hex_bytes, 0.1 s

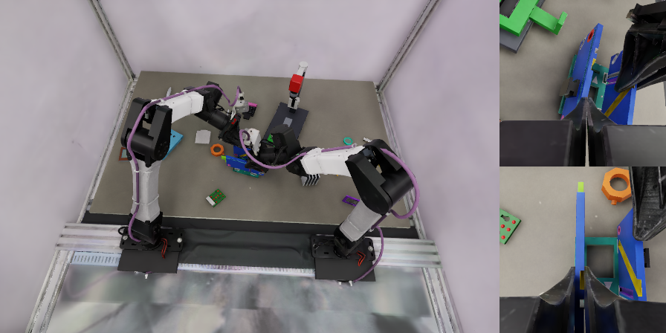R 5 798 456, -82 52 25, 29 0 96, 8. L -17 780 529, 84 47 -26, -3 -45 -89, 0. Camera 869, 1 87 49, 100 -2 0

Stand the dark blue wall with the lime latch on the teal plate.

800800800800800800FFF800800800800800800FFF
